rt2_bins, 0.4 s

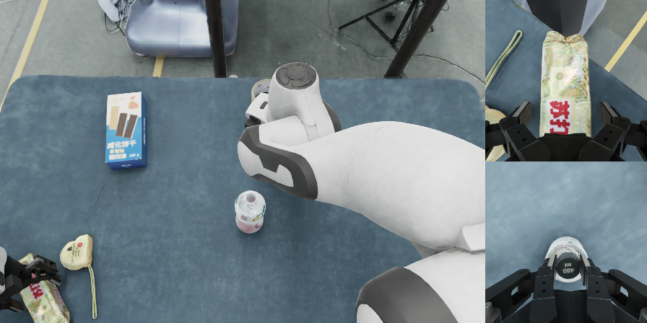R 581 -88 64, 0 -1 -100, 84 -54 0, 28. L 239 469 32, -26 -21 -94, -62 79 -1, 85. Camera 215 -7 867, 40 2 -92, 2 -100 -1

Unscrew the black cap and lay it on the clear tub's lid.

0 128 128 128 128 128 128 255 128 128 128 128 128 128 1
